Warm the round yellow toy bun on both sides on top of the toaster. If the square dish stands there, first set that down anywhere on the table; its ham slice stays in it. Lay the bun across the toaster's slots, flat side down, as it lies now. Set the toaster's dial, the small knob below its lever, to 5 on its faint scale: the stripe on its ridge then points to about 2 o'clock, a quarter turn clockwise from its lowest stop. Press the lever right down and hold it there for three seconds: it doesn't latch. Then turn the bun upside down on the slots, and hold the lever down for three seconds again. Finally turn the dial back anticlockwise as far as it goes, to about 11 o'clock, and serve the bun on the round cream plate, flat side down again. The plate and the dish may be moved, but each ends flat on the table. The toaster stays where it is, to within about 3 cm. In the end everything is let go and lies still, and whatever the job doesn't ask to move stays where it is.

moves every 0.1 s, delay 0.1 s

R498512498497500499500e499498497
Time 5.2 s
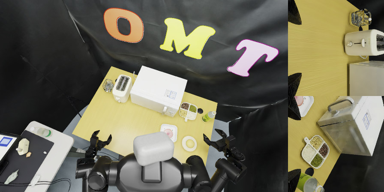C566 R624771302473558577593497535092e586753191 L429805305524557578595503469093e438738177

R494541491490501498500e496494489
R485575478482500496500e492488480
R473596462477498495500e489483474
R464597451476496494500e488480472
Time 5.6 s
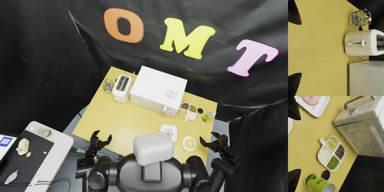C566 R621791296478571566594497535092e585750188 L429805305524557578595503469093e438738177

R463580449479495495500e489481476
R472551462487496498500e493486484
R486522482494498500500e496493493
R497506494
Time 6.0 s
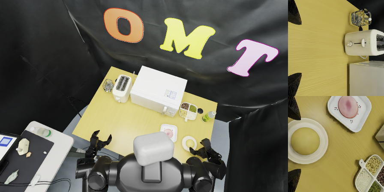C566 R610817281480586547592500540092e581744180 L429805305524557578595503469093e438738177

hold
hold
hold
R498505503
R497511504
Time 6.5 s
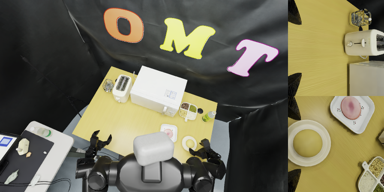C566 R610819280480587546592500540092e582744179 L429805305524557578595503469093e438738177

R496514505e513495499
R496514505e518493498
R496515502
R495515502
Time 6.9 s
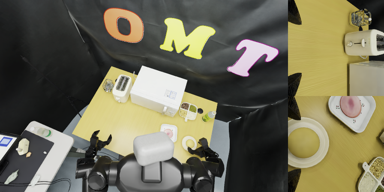C566 R609823282480586546592500540092e586743180 L429805305524557578595503469093e438738177

R497509503e513494499
R498508504e518493499
R499512502
R496515503
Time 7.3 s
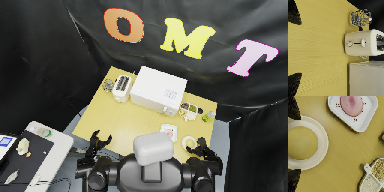C566 R608827284480586546592500540092e590743181 L429805305524557578595503469093e438738177

R496514506
R497513506e512499504
R498512505e514497504
R498509502
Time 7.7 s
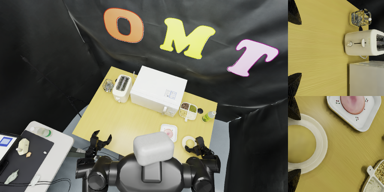C566 R607833286480586546592500540092e592744183 L429805305524557578595503469093e438738177

R498505500500500500460
R500501501501500500460
R500501500500500500460
R501501499500501500460
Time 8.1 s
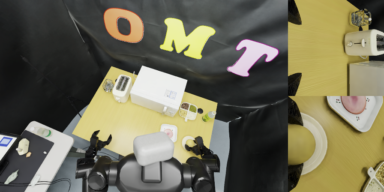C566 R606834287479586546591500541071e594744184 L429805305524557578595503469093e438738177

R500502498499501500460
R500502498499500500460
R500502498500500500460
R500496498
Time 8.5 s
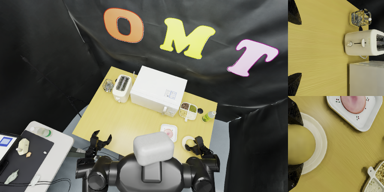C566 R606834287480586546591500540070e594744183 L429805305524557578595503469093e438738177

R500490498
R500484499e509491496
R500482502e511490496
R502483501
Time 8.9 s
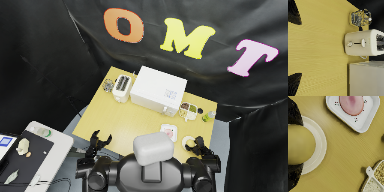C566 R606831286479586546592501540070e595742182 L429805305524557578595503469093e438738177

R500483502
R500484502
R500490502
R500495502
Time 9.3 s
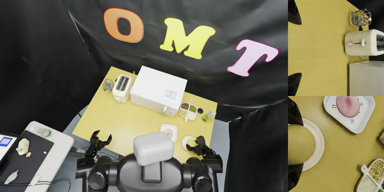C566 R606826286480586546592500540070e596740181 L429805305524557578595503469093e438738177

R499497501
R499497502
R500498502
R500498502
R500498502
R499498502
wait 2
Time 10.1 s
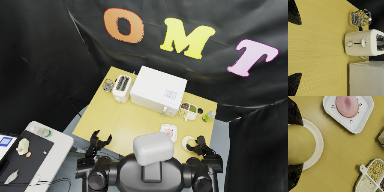C566 R606825286480586546592500540070e596740181 L429805305524557578595503469093e438738177

hold
R492500506501499501490e500503503
R468501520504495504490e499509508
R436499539509491507490e496517515
R408493553514487510490e494523521
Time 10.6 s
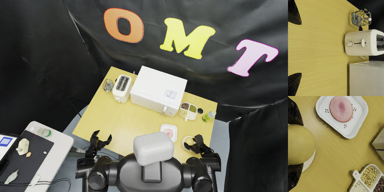C566 R598824292475584549590501544070e596742183 L429805305524557578595503469093e438738177

R389483556517485512490e492526526
R380472552517484513490e492526529
R382464542517484513490e492524530
R394460532516485511490e493520528
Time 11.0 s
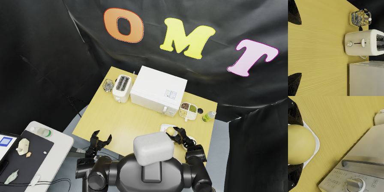C566 R554816313452565559578502562070e593751193 L429805305524557578595503469093e438738177

R417466518512488509490e494515522
R448477509508492506490e496509514
R479492503503497502490e498504506
R496500501
